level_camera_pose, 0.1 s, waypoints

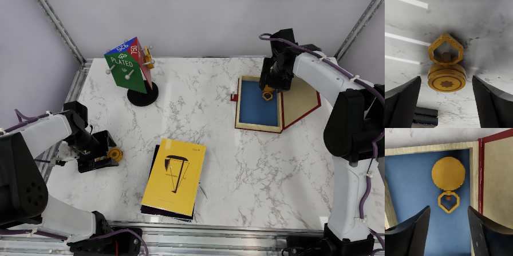R 262 642 521, 12 86 49, 97 0 -23, 52. L -312 688 280, 0 100 1, -28 -1 96, 72. Camera 704, -4 87 48, 100 5 0
R566661380512586549597500477052 L422672320500600501472499596072

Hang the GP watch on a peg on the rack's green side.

R566661380511587549597500477051 L422672320500600501472499596068
